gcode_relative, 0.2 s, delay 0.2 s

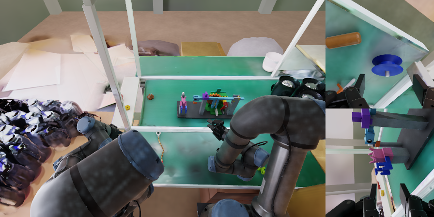R 450 -244 159, 79 56 -26, -18 -19 -97, 34. L 395 255 73, 31 -29 -91, 84 53 12, 68. Camera -85 -1 914, 65 2 -76, 3 -100 -1

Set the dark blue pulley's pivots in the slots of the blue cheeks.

T2 G91 G1 X3.8 Y-2.5 Z-10.6 A-0.1 B-0.1 C-0.5 S81.9
